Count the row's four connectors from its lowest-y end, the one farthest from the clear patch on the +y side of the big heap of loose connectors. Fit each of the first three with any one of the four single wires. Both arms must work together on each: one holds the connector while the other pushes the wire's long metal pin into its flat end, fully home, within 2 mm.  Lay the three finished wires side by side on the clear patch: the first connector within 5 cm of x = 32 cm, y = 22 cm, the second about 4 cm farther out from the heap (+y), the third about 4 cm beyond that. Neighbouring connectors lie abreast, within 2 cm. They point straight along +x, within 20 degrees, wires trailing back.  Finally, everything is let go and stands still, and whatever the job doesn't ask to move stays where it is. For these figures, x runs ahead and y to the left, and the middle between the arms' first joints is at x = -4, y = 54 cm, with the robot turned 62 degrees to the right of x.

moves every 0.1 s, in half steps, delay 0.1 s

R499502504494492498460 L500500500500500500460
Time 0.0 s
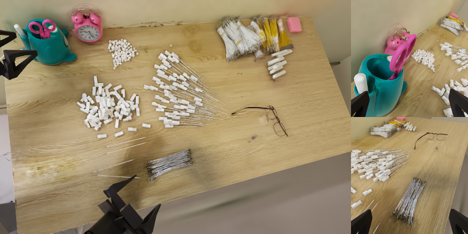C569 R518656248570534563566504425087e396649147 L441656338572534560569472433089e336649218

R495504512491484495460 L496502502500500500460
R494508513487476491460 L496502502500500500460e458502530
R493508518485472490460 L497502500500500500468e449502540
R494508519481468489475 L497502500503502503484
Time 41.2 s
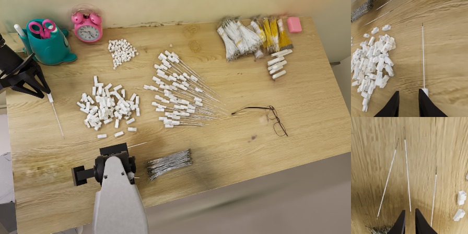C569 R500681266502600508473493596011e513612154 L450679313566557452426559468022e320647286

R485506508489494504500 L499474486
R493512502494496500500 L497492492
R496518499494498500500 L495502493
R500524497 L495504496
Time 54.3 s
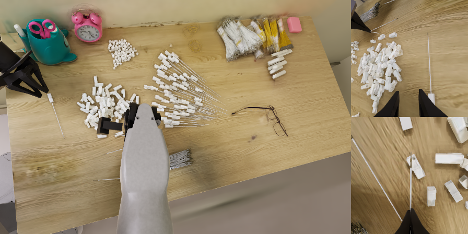C569 R513688287500600500509500600001e512618180 L450675312566558451426559469022e318647286

R500504506e506492505
hold
R505496504
R503496503
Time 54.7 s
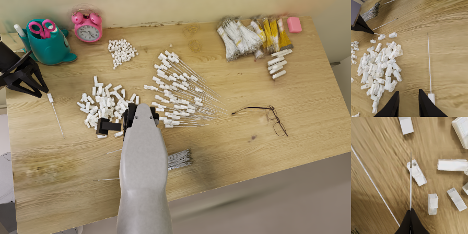C569 R512690287500600500507500600001e512617180 L450675312566558451426559469022e318647286

hold
hold
R503504503
R506508502
R505510504
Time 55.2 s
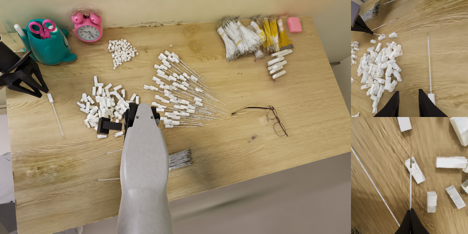C569 R513691288500600500508500600001e512617181 L450675312566558451426559469022e318647286

R503510503
R500510500500500500514
R500512497500500500511
R501512496500500500507
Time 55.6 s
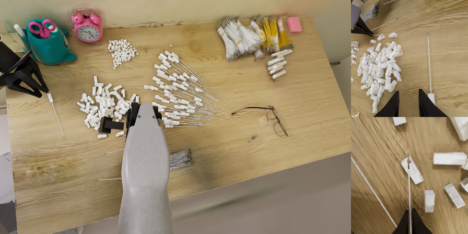C569 R514691288500600500508500600007e512617181 L450675312566558451426559469022e318647286

R503512497
R503512497
R503512497
R500512500
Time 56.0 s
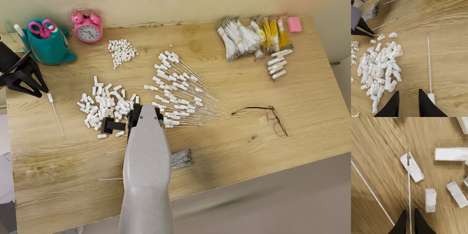C569 R515693288500600501509499600010e512618181 L450675312566558451426559469022e318647286

R498514499
R497518500
R500500500
hold
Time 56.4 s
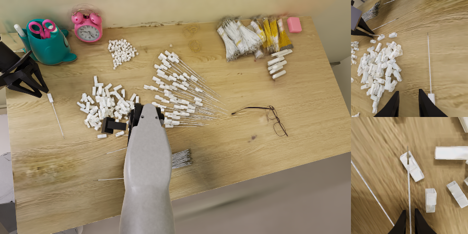C569 R515693288500600500509500600010e511618182 L450675312566558451426559469022e318647286

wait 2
R499508502500500500490
R499510502501500498490
R499508502
R500508503
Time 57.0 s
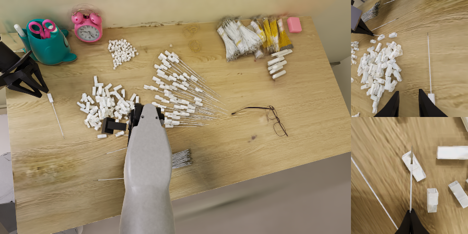C569 R515693288500600499509501600000e511618182 L450675312566558451425559469022e318647286

R503490503
R506472502
R527454487
R546444471
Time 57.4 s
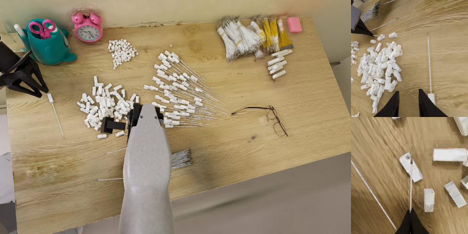C569 R514690288500600501508499600000e513616179 L450675312566558451425559469022e318647286

R561452466514504493500
R558466463527506487500
R538490456530504487500
R521512455527504487500
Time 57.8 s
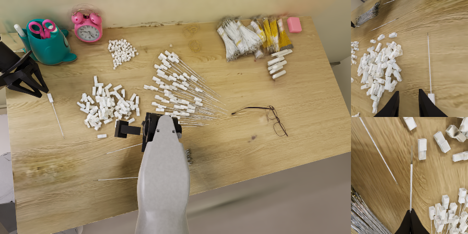C569 R526680286506598517509483598000e515612170 L450675312566558451425559469022e318647286

R514514459529504488500
R515506465530504487500
R520502467530504487500
R523504464530506487500
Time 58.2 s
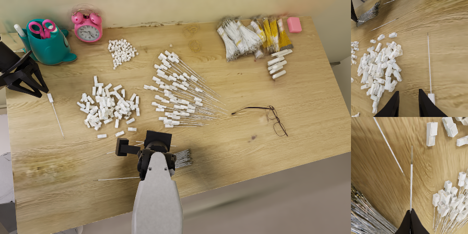C569 R529681280517589542508456590000e513611151 L450675312566558451425559469022e318647286

R522504466530506487500
R516510463529504488500
R516510466529504488500
R518508468527504487500
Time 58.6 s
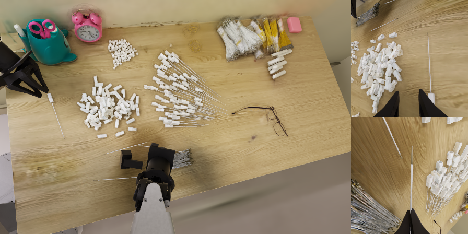C569 R533680277527573562505434575000e509610139 L450675312566558451425559469022e318647286

R512508474515504492500
R507508477512502495500
R509502487517502493500
R513500485517504493500
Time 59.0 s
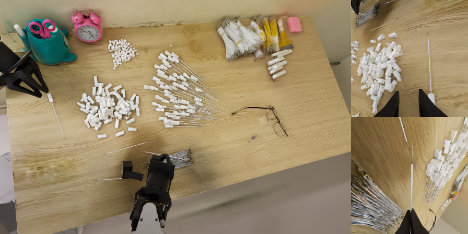C569 R535681273531564570502425567000e507610133 L450675312566558451425559469022e318647286

R510506482512504495500
R510510479511502494500
R513506482514502493500
R510506485510502495500
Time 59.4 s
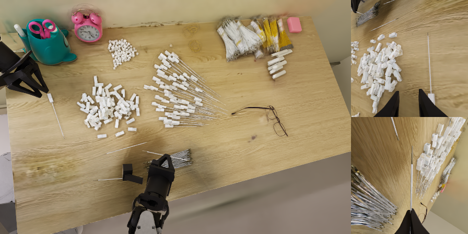C569 R536680272534553578498418557001e505610130 L450675312566558451425559469022e318647286

R506508487e489508491
R502504494
R500504497
R498506496
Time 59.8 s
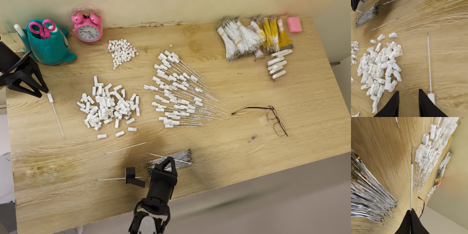C569 R538679271537549579497416554001e503611128 L450675312566558451425559469022e318647286

R500504497
R498504499
hold
hold
